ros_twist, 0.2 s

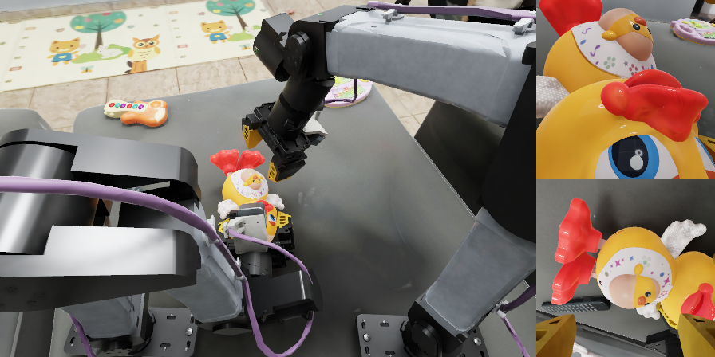R 266 34 143, -4 36 -93, -81 -55 -18, 62. L 190 44 50, 97 3 -24, 7 -98 16, 82. Camera -70 26 551, 58 0 -81, 3 -100 2

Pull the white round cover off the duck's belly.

right_twist: {linear: {x: 0.005, y: 0.006, z: 0.005}, angular: {x: 0.04, y: -0.02, z: -0.01}}
right_gripper: {position: 0.061}
left_twist: {linear: {x: 0.001, y: -0.002, z: 0.000}, angular: {x: -0.02, y: -0.03, z: 0.00}}
left_gripper: {position: 0.041}
